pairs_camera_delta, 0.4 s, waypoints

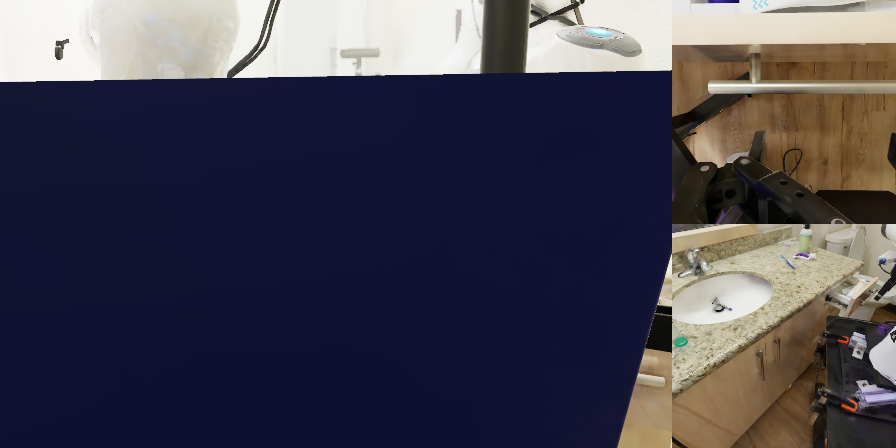R 246 148 645, 7 90 43, 92 11 -37, 88. Camera 232, 0 -97 -23

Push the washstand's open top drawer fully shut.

position x=+13 y=+46 z=+19 rotation rx=-1.5 ry=-0.9 rz=-0.7
